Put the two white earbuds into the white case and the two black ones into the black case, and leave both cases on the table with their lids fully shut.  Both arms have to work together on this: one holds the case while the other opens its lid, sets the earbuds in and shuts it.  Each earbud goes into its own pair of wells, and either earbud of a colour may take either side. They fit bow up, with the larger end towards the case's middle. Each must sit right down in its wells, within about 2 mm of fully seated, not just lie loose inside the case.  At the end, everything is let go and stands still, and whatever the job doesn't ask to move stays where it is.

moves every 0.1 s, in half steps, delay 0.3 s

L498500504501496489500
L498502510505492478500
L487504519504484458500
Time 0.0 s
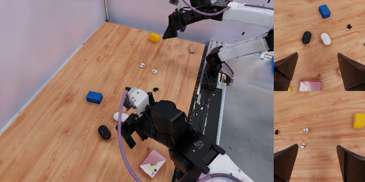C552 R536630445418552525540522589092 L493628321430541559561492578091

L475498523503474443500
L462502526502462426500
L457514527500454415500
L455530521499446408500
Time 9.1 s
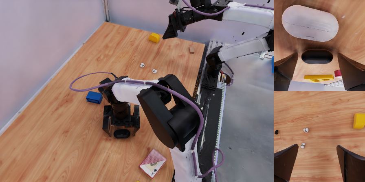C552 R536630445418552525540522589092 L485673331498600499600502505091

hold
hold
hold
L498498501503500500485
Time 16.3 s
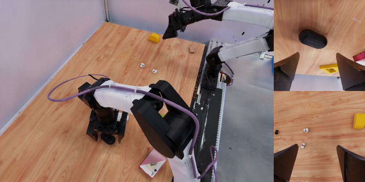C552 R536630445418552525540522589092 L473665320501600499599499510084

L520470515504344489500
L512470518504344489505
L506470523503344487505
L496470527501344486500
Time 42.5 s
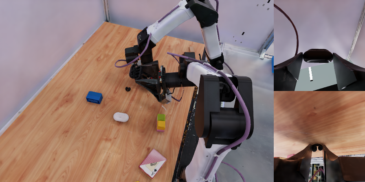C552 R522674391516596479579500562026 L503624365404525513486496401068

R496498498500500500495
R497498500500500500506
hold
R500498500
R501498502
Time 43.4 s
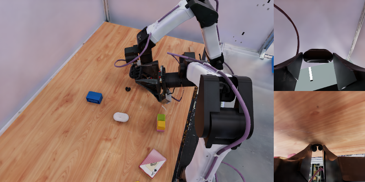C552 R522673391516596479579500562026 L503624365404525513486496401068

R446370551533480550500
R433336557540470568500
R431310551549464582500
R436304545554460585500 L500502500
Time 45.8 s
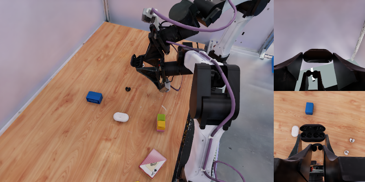C552 R508609380417554510513502599026 L503624380404525512486496401068

R486476511497506515500
R488478504497504513500
R492484499496502508500
R495492497
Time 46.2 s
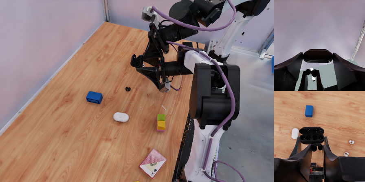C552 R506608382415551511515502599026 L503624380404525512486496401068

R497500497
hold
hold
hold
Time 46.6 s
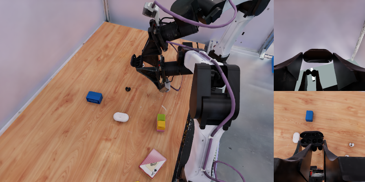C552 R506606382413548512516504599026 L503624380404525512486496401068

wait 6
R493508498
R487512497
R474520500
R463524499
R463522496
R469520494
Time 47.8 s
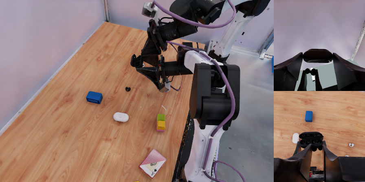C552 R504607383413548513517504598026 L503624380404525512486496401068

R481516490
R490512490
R494508489
R495506491
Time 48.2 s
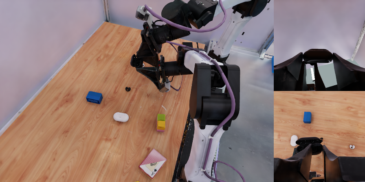C552 R500610384414549513518504598026 L503624380404525512486496401068

R496506493
R496506493
R496506493
R496504493
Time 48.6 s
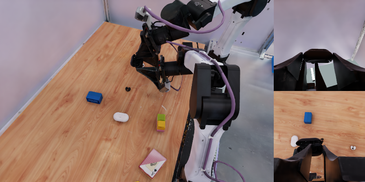C552 R500610383413548513517505598026 L503624380404525512486496401068

R498502494
R499504496
hold
hold
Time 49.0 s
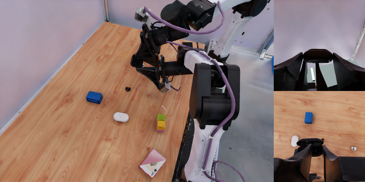C552 R499611383413548512516505599026 L503624380404525512486496401068

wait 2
R502502499
hold
R504506499
R504508499
R506508501
R506504501
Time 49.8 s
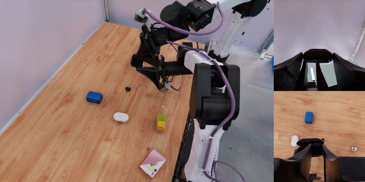C552 R499612383413549512516504599026 L503624380404525512486496401068

R504500499
R506498501
R506498501
R506498501
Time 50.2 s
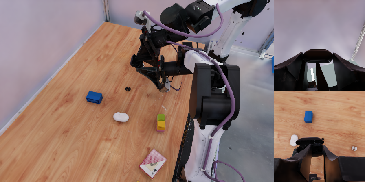C552 R499613383413549512516504599026 L503624380404526512486496401068

R506498501
R505498503500502500514
R505496503
R505496503
R505496503500502500491
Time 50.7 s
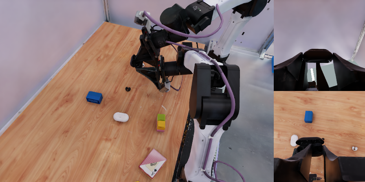C552 R499613382413548511515504599033 L503624380404526512486496401068

R504496505500502500491
R504496505500504500493
hold
hold
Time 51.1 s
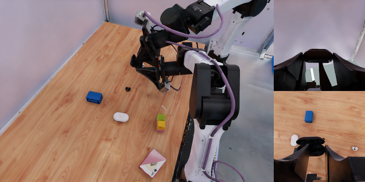C552 R500613382413548512516504599034 L503624380404525512486497401068

hold
R501498502500502500508
hold
R498494501
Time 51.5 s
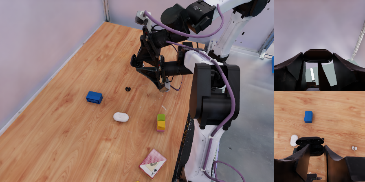C552 R500613383413548512516504599034 L503624380404525513486497401068

R497488503
R503472503
R508458501
R516452497
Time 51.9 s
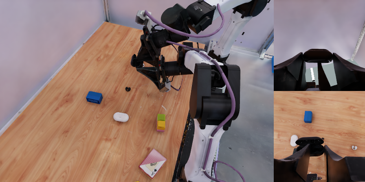C552 R500613383414549513517504598032 L503624380404525513486497401068

R520450496
R516462497
R506474498
R497482500
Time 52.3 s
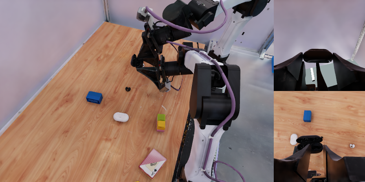C552 R503609383414549513517503598032 L503624380404525513486497401068

R492486496
R491484495
R489484493
R491486495
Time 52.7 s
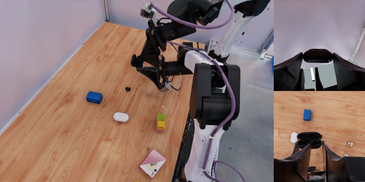C552 R505608383415550514518503598032 L503624380404525513486497401068

R491490495
R493494495
R493496495
R495500497
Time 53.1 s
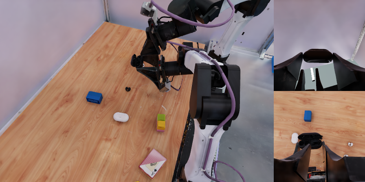C552 R505606383414549513517504598032 L503624380404525513486497401068

R495502497
R496502498
R496504498
hold
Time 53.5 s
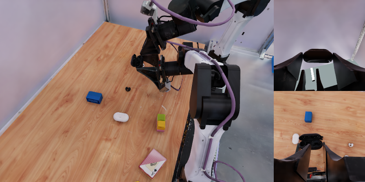C552 R504605383413548513517505598032 L503624380404525513486497401068

hold
hold
hold
hold
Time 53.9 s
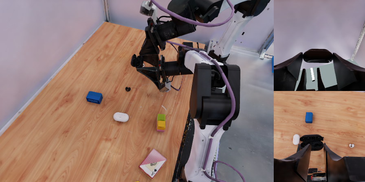C552 R503605383413548513517505598032 L503624380404525513486497401068

R503496495493498495500 L489522486490498498490
R506492488487498490500 L477542472479496494490
R505500483472506479514 L463540448472492492490
R505516481459514469500 L449532428468488490490
R488530502438536465496 L445490413477486491490
R476538522424554464489 L446446405485486491490
R462552536411570464495 L459404412500488497490
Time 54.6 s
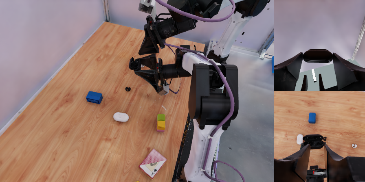C552 R502602380414551509518513598045 L499628376404526507490488401068

R454564538403578466500 L468386423508490501490
R460594527400580460505 L483394444514494501490
R466614515400580453500 L490402462517496505490
R480632501403580445505 L495432478512498506490
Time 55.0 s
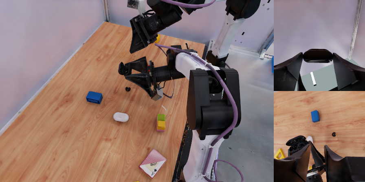C552 R493607386425565511547541578036 L491616363404527500497490401068

R491638492407582439500 L496458485507498505490
R508642491413584434505 L496482488
R521642491419586429500 L496490493
R532636495429580429505 L496492493
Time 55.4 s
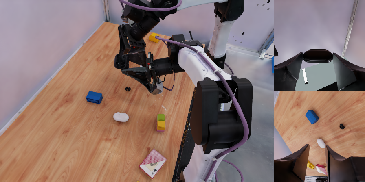C552 R485627392446584505580550532041 L491605360403525501499497400068

R540636496439574428500 L496492493
R549622494454558437500 L496492493
R555612489466546445500 L496492493
R555584489477530459500 L499494496
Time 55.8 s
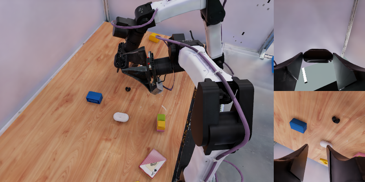C552 R485650393472596491595527486046 L491605360403525500499497400068

R544560490484520471500 L500494497
R532534495489514480500 L502496499
R526520497491510486500
R530518499493508485500
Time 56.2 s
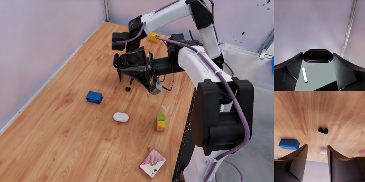C552 R489663392487598483595507470046 L490604359403525500499496400068

R533518499493508482500
R533516499493508482500
R533516499493508482500
R531516500495506484500
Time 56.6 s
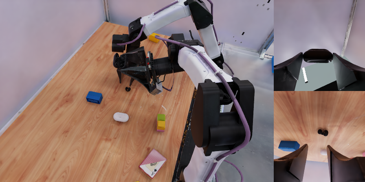C552 R488664392486597483595508468046 L490604359403525499499496400068

R527514501497504487500
R518508500500502490500
R511504501501502494500
R506502501
